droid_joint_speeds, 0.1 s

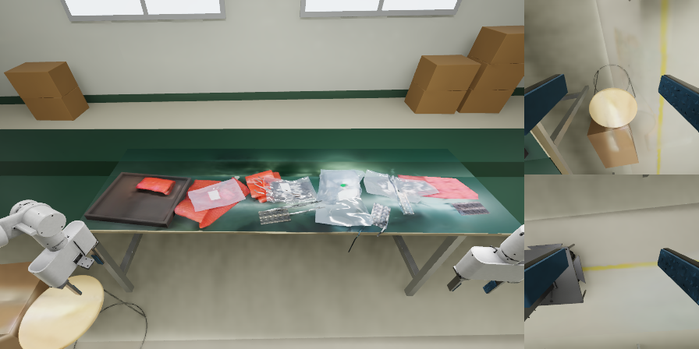R joints -67 35 70 -72 57 87 1, 395 -616 116, 0 -1 -100, -8 -100 0, 94. L joints -121 -47 144 -75 -54 71 76, 446 568 110, 0 0 -100, -98 19 0, 94. Torso joints 368. Base. Camera 58 2 879, 75 1 -66, 0 -100 -1

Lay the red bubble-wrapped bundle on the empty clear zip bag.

[0.00, 0.00, 0.00, 0.00, 0.00, 0.00, 0.00, 0.00, 0.00, 0.00, 0.00, 0.00, 0.00, 0.00, 0.00, 0.00, 0.000, 0.050, -0.002, 0.00]
